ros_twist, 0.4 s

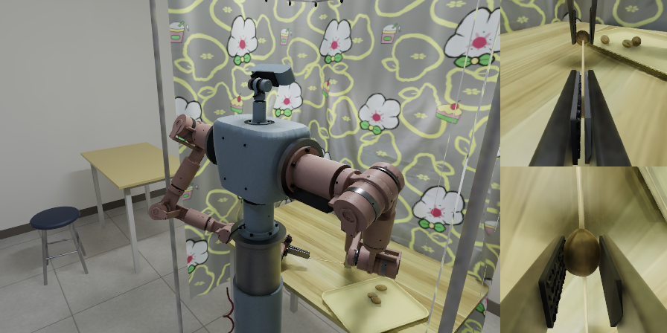R 359 -123 57, -3 3 -100, -83 -55 0, 22. L 265 13 62, 56 -81 -19, -82 -57 0, 1. Camera -629 -745 834, 59 74 -33, 78 -62 0

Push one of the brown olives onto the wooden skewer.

right_twist: {linear: {x: -0.092, y: 0.137, z: -0.005}, angular: {x: 0.00, y: 0.00, z: -0.01}}
right_gripper: {position: 0.019}
left_twist: {linear: {x: 0.000, y: 0.001, z: 0.000}, angular: {x: 0.00, y: 0.00, z: 0.00}}
left_gripper: {position: 0.000}
